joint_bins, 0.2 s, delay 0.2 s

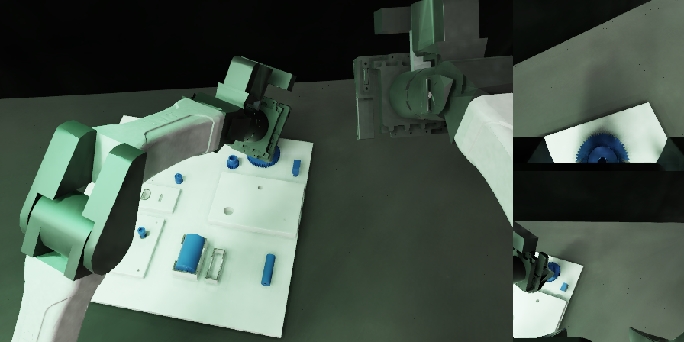R joints 0 72 71 -43 -1 1, 330 -249 215, 72 1 -69, 0 -100 -2, 70. L joints -36 134 105 -16 0 0, 473 -94 29, 56 -42 -71, -59 -81 0, 37. Camera -121 -8 717, 62 -8 -78, -13 -99 0

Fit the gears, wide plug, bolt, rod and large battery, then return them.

128 128 128 128 128 128 239 128 123 143 108 128 128 132
